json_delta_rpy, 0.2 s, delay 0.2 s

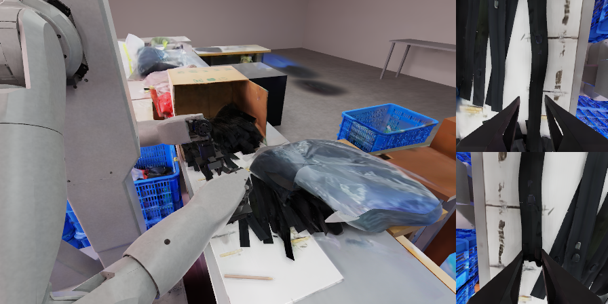R 366 -196 18, -1 27 -96, 100 3 -1, 30. L 372 -5 50, 9 -26 -96, -99 2 -10, 43. Camera 174 -689 628, 30 79 -54, 94 -35 0

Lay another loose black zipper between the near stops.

{"right": {"position": {"x": 0.0, "y": -0.4, "z": 0.3}, "grip": 0.00}, "left": {"position": {"x": -0.2, "y": 0.5, "z": 0.3}, "rotation": {"roll": 0.1, "pitch": -0.4, "yaw": 0.2}}}
